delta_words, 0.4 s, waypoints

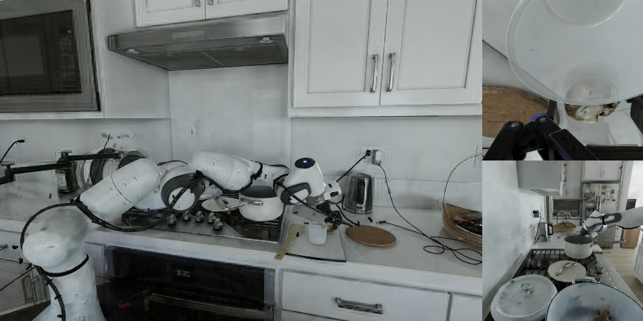R 356 437 984, 40 84 37, -66 -2 75, 74. Camera 476, 0 16 99, 100 1 0

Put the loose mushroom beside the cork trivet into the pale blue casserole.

R right 6 down 11 away 6 tipnear 1 tipright 1 open 1
